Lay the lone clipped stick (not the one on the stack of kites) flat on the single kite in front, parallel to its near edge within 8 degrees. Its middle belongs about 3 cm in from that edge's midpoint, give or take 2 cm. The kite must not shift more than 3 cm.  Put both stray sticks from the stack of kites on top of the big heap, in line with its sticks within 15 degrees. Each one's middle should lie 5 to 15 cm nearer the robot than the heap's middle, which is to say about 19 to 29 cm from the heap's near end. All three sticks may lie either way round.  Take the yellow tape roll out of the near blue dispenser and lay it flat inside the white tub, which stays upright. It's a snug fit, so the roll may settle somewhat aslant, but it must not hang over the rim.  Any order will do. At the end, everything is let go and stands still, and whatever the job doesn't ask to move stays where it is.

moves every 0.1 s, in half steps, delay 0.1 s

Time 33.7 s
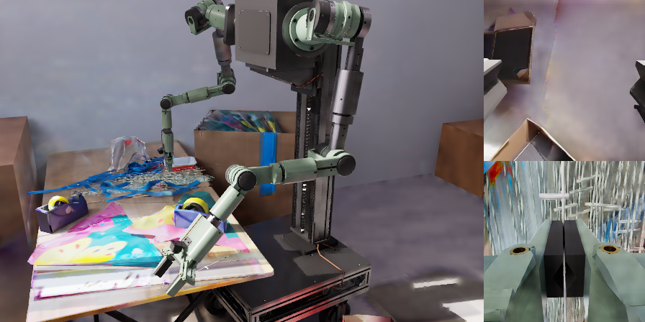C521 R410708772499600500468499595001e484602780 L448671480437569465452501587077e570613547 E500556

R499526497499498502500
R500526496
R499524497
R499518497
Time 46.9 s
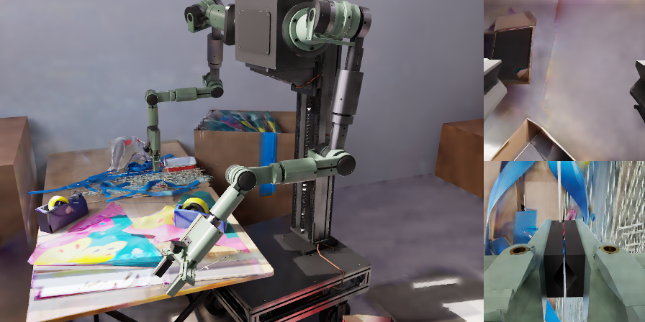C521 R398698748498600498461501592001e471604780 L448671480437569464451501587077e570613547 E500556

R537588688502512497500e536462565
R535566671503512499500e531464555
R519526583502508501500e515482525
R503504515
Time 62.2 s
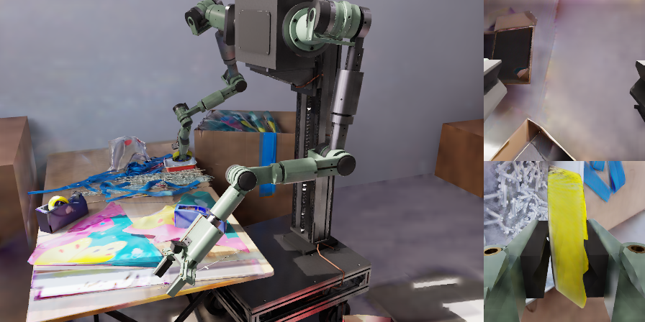C521 R419700809479571567480429568019e497599778 L448671480437569465451501587077e570613547 E500556

R498508503
R498508503
R498506503
R498506503
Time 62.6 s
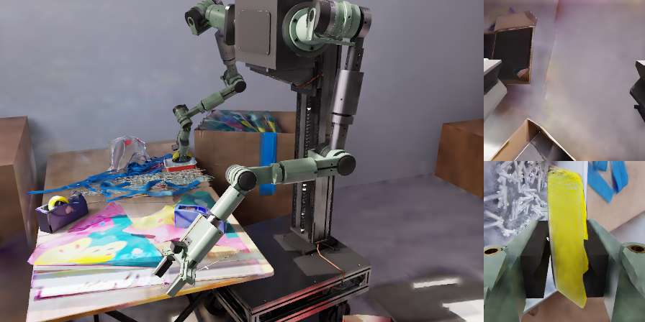C521 R419702810479571567480429568019e496599778 L448671480437569465451501587077e570613547 E500556

R498506503
R498506503
R498506503
R500506504
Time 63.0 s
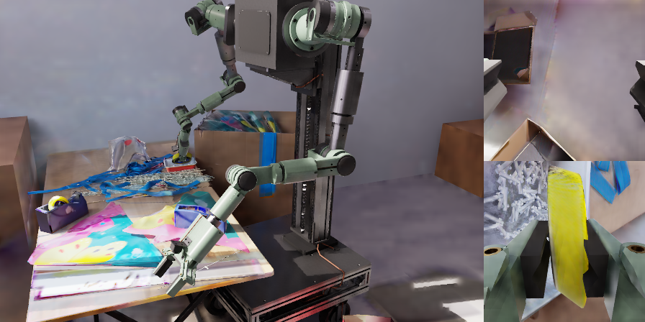C521 R419703810479571567480430568019e495600778 L448671480437569465451501587077e570613547 E500556

R500504504
R498502503
R498504503
R498504503503500499534
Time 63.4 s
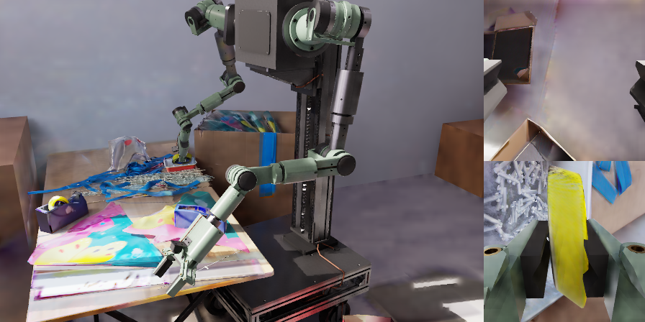C521 R419704811479571567480429568019e495600777 L448671480437569465451501587077e570613547 E500556

R500504504503500499534
R499502502500500500532
R499502502500500500513
hold
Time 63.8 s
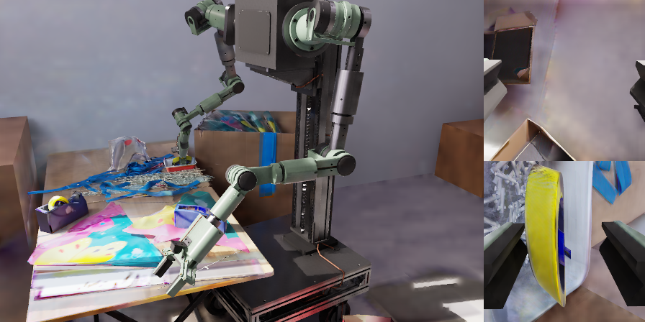C521 R418705812479570568480429567051e494600777 L448671480437569465451501587077e570613547 E500556

hold
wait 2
R501492494
R504486489
R506482485
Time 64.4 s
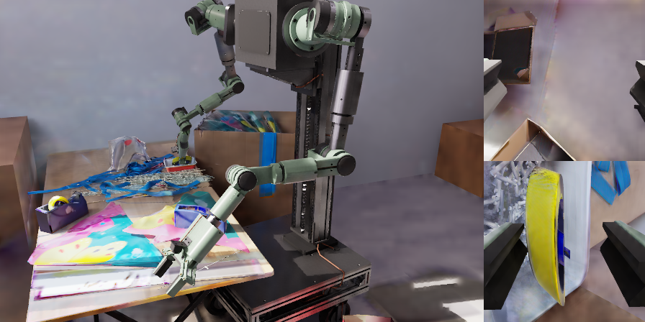C521 R418704811479570568481429567051e494600777 L448671480437569465451501587077e570613547 E500556

R507482483
R506480482
R507480481
R508478479
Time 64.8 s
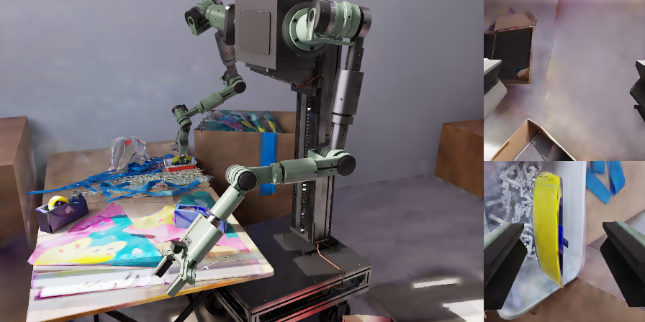C521 R419699807479570568481429567051e497600776 L448671480437569465451501587077e570613547 E500556

R509478477
R508458474
R509438473
R509422480
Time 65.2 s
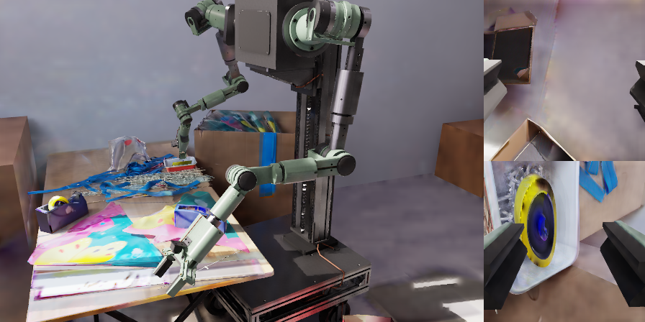C521 R420690802479570568480428567051e500599775 L448671480437569465451501587077e570613547 E500556

R506412485
R504446493
R503486499
hold
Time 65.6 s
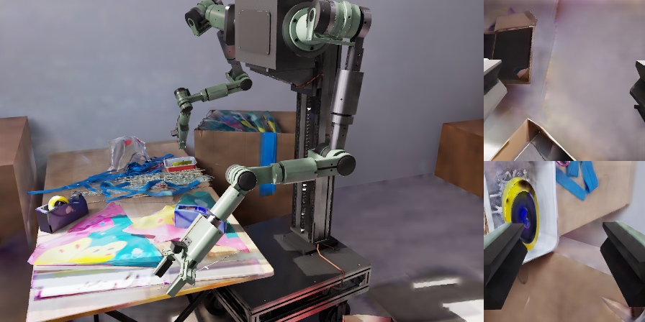C521 R421679800478570568480428567051e503597777 L448671480437569465451501587077e570613547 E500556

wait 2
B500496498
B499491497
B498487495
B497483494
B497481494
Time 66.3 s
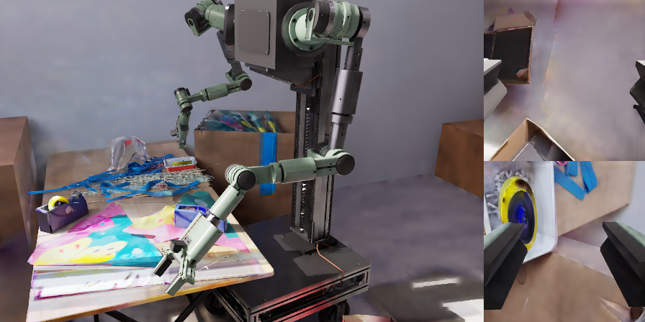C521 R420679802479570568480428567052e503597779 L447671482437569465452501588077e569613549 E500556

B496481493
B496481493
B496481493
B496481493
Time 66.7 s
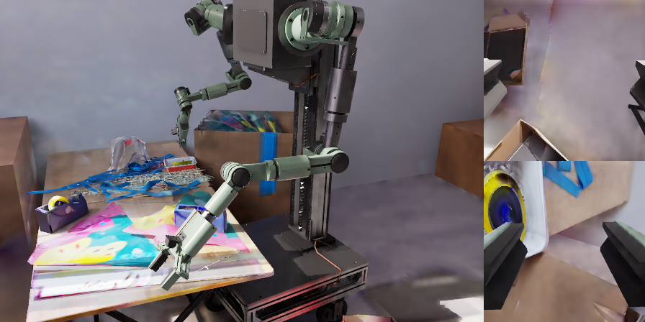C521 R420679808480570569481428567052e503597783 L443671488437569466453501588077e566613553 E500556

B496481493
B495480493
B495480492
B495480492
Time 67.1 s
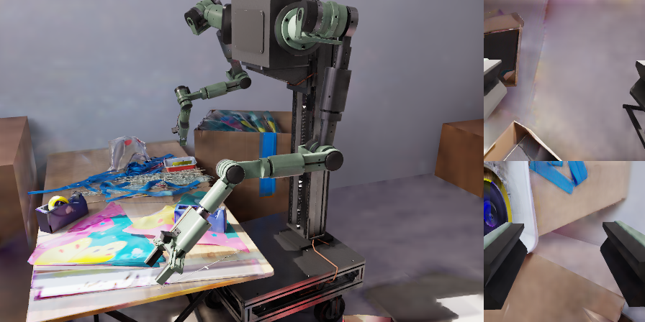C521 R421679814481570569482428568052e503597788 L439671493436569466454501589077e563613557 E500556

B495481492
B495481492
B495481493
B495481493
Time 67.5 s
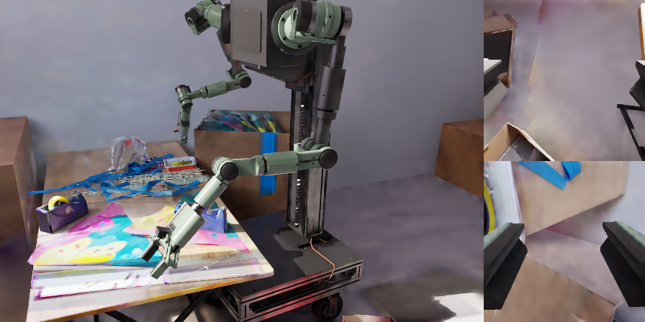C521 R421679820482570569483428568052e503597794 L435671500436569467455501589077e560613561 E500556

B495481493
B495481493
B495481492
B495481492
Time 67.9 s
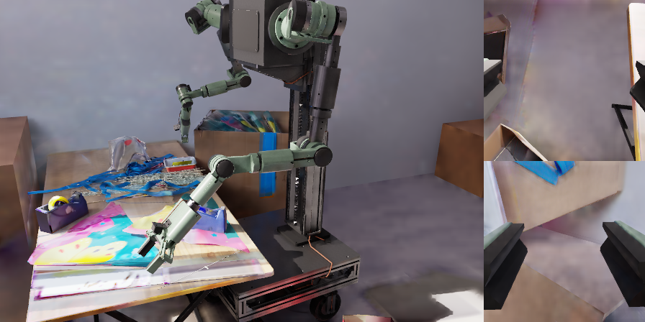C521 R422679826482570569484428568052e503597799 L431671505436569468456501590077e557613566 E500556

B495480492
B495480493
B495480493
B495481493
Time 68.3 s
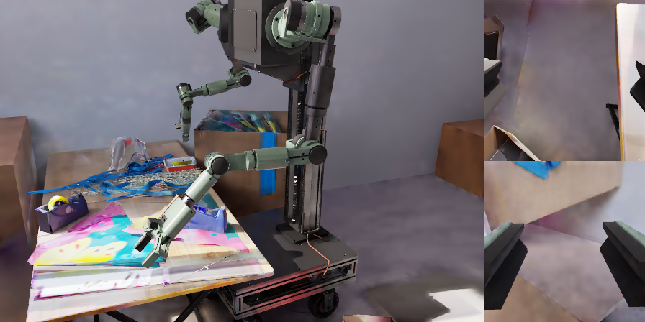C521 R422679833483570570485428568052e503597804 L427671512435569469458501591077e554613570 E500556

B495481493
B495481492
B495481492
B495481493
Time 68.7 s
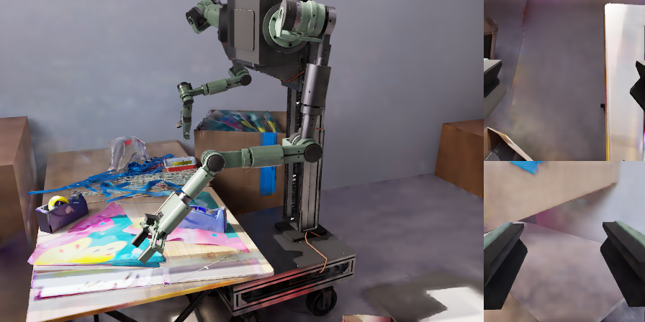C521 R423679839484570570486428568052e504597809 L424671518435569470459501591077e551613574 E500556

B496485495
B497490497
B498495498
hold
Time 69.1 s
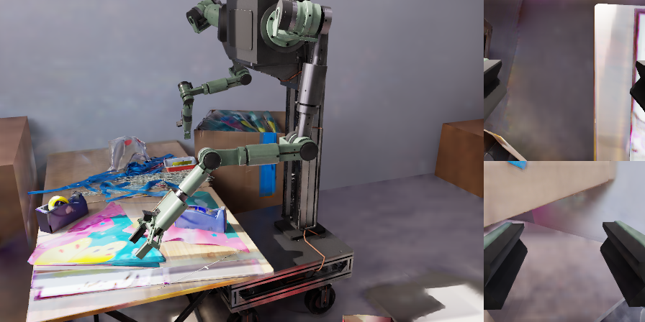C521 R424679843485570570487429569052e504597812 L422671522434569470460501592077e549613577 E500556

hold
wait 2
L505514509504498495500e497500503
L523550532514494484500e486502511
L547592565526488472500e477504522
